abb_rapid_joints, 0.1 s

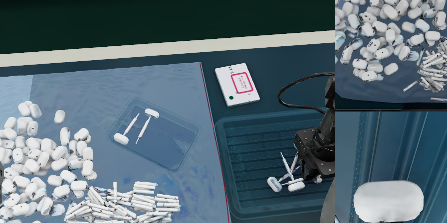R joints -23 127 95 -70 -1 55, 340 -321 25, -18 10 -98, -97 -20 16, 5. L joints 13 78 99 -85 6 11, 274 229 312, 45 0 -90, 0 -100 0, 94. Camera 55 -13 805, 51 -5 -86, -9 -100 0
T_ROB_R: MoveAbsJ [-23.0,126.8,95.4,-70.1,-0.8,55.2], vmax, fine, tool0;
T_ROB_R: g_MoveTo 4.8;
T_ROB_L: MoveAbsJ [13.1,77.6,98.8,-84.8,6.3,11.4], vmax, fine, tool0;
T_ROB_L: g_MoveTo 94.0;

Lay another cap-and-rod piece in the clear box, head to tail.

T_ROB_R: MoveAbsJ [-22.9,127.3,96.1,-70.8,-0.7,55.3], vmax, fine, tool0;
T_ROB_R: g_MoveTo 0.0;
